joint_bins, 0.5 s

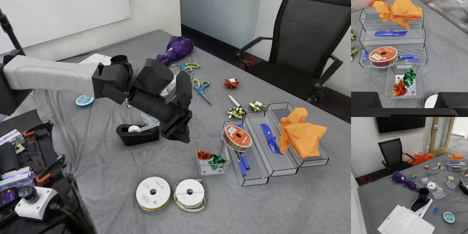R joints -37 144 135 -31 -1 -1, 518 -381 159, 62 -44 -65, -57 -82 0, 26. Camera 265 -733 624, 40 63 -67, 81 -58 -6

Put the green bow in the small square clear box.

128 128 127 128 129 129 89
